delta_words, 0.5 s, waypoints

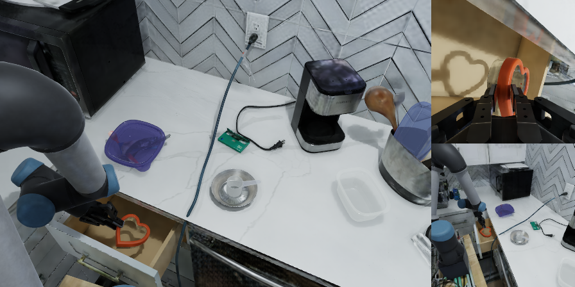R -296 891 499, 61 79 -5, 79 -61 -7, 20. Camera 838, 0 74 68, 100 0 0

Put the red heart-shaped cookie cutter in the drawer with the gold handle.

R right 2 down 31 tipaway 0 close 20
